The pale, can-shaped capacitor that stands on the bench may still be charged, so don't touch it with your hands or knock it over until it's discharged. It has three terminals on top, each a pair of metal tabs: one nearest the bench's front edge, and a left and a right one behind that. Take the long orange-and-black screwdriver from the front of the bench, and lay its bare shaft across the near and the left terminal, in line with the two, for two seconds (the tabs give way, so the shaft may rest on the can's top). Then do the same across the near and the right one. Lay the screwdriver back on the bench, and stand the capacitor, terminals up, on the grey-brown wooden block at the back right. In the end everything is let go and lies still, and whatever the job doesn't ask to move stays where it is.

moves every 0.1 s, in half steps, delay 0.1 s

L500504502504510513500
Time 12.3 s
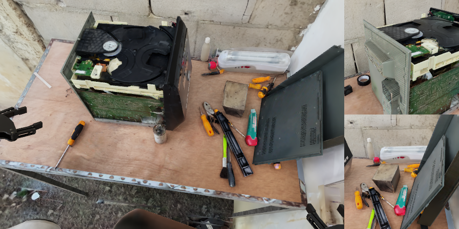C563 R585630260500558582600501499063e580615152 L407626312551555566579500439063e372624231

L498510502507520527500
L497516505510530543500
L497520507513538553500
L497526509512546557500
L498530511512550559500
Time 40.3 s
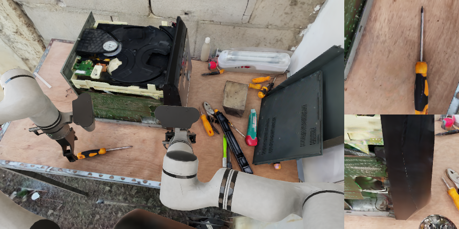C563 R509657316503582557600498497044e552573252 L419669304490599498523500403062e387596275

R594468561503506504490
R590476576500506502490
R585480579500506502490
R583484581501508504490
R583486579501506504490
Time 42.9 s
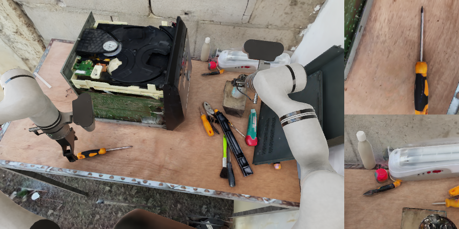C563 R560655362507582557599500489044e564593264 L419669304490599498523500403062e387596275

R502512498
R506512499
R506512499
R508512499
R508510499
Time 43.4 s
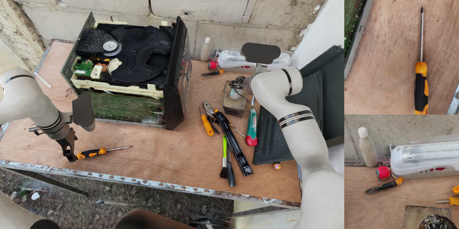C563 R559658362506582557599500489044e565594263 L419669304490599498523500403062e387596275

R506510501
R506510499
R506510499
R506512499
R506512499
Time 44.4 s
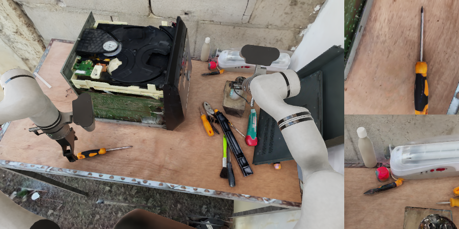C563 R559660363506581558599501489044e566595264 L419669304490599498523500403062e387596275

hold
hold
R500502498500500500520
R500502498500500500520
R502502500500500500518
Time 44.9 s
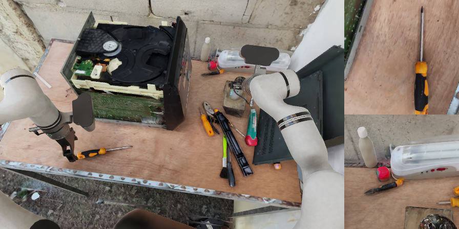C563 R559660363506581558599501489051e566595264 L419669304490599498523500403062e387596275

R504500501
hold
hold
hold
R498490486
R497480472
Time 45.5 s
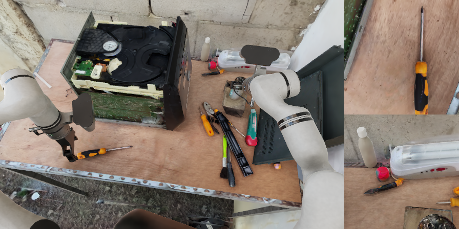C563 R559660363506581558599501489062e566594263 L419669304490599498523500403062e387596275

R501460459
R501448449
R500442443
R502442439
R504462463
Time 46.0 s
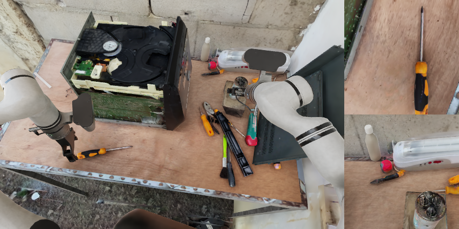C563 R557651350505582558599501489062e573584255 L419669304490599498523500403062e387596275

R504484489
hold
hold
hold
hold
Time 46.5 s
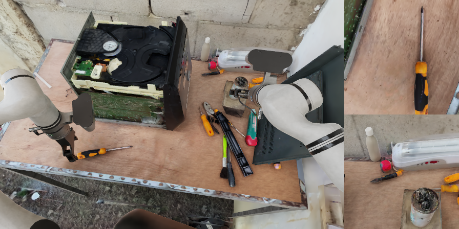C563 R557647347506581558599501489062e575581251 L419669304490599498523500403062e387596275

hold
hold
hold
hold
hold
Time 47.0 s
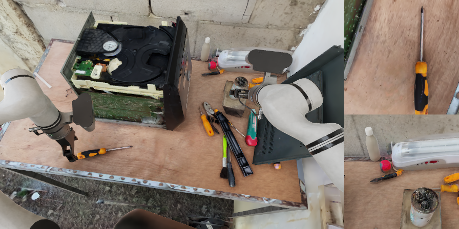C563 R558648347506581558599501489062e575581251 L419669304490599498523500403062e387596275

hold
hold
hold
hold
hold
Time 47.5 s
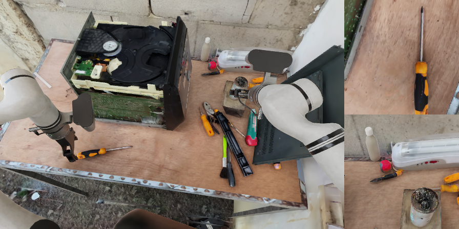C563 R558648347506581558599501489062e575581251 L419669304490599498523500403062e387596275

done
